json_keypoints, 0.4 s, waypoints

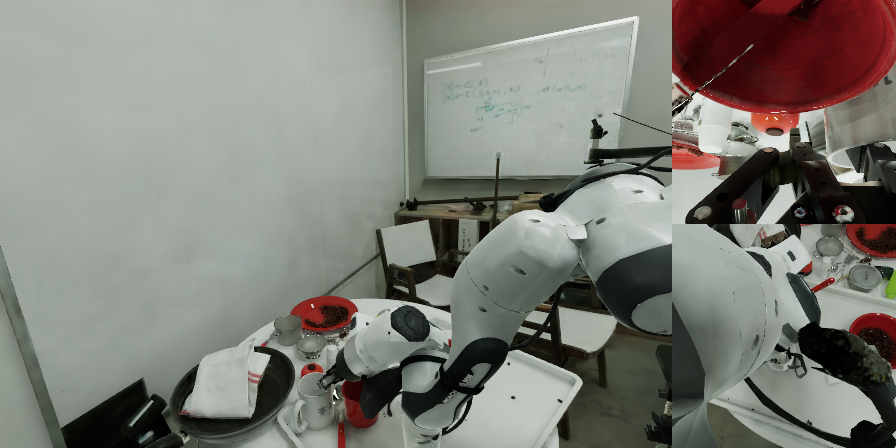R 819 31 89, 69 -13 -71, 17 98 0, 28. Camera 396 561 647, 55 -80 -24, -83 -55 -6
{"arm": {"points": [736.0, 46.1, 174.1, 814.9, 7.4, 89.0, 823.3, 54.7, 88.8]}}

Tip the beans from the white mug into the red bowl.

{"arm": {"points": [738.8, 49.9, 177.7, 818.4, 11.6, 93.0, 826.5, 59.2, 92.9]}}
